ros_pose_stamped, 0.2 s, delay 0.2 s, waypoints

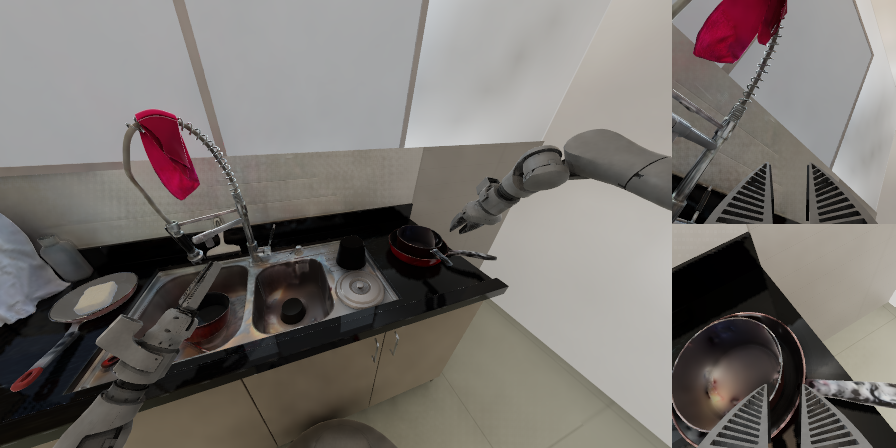R 674 -442 179, 55 0 -83, -21 -97 -15, 29. L 425 354 210, 85 -31 44, -50 -74 44, 34. Base. Camera 51 26 559, 87 0 -50, 0 -100 0
right_pose: {position: {x: 0.6738, y: -0.4422, z: 0.1787}, orientation: {x: -0.949, y: 0.125, z: -0.285, w: 0.040}}
right_gripper: {position: 0.0288}
left_pose: {position: {x: 0.4253, y: 0.3535, z: 0.2098}, orientation: {x: 0.528, y: 0.045, z: 0.770, w: 0.354}}
left_gripper: {position: 0.0338}
base: {forward: 0.0000, left: 0.0000, turn_left: 0.000}

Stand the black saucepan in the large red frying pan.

right_pose: {position: {x: 0.6740, y: -0.4420, z: 0.1806}, orientation: {x: -0.949, y: 0.123, z: -0.289, w: 0.041}}
right_gripper: {position: 0.0297}
left_pose: {position: {x: 0.4262, y: 0.3526, z: 0.2093}, orientation: {x: 0.528, y: 0.044, z: 0.770, w: 0.356}}
left_gripper: {position: 0.0354}
